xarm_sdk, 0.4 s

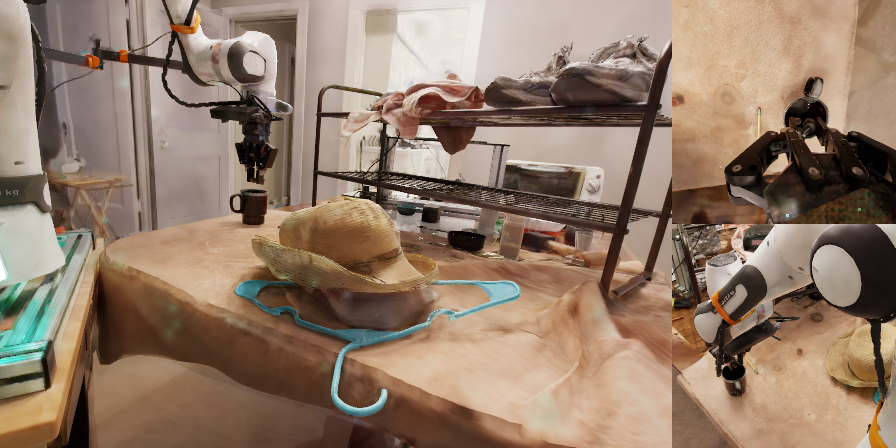R 449 284 128, 0 2 -100, -47 88 2, 31. Camera 188 -662 245, 47 85 -23, 88 -46 7
arm.set_servo_cartesian([449.4, 283.9, 127.6, 178.8, 0.7, -152.2])
arm.set_gripper_position(296)

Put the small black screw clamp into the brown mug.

arm.set_servo_cartesian([449.8, 294.8, 126.6, 179.9, 0.2, -154.5])
arm.set_gripper_position(4)
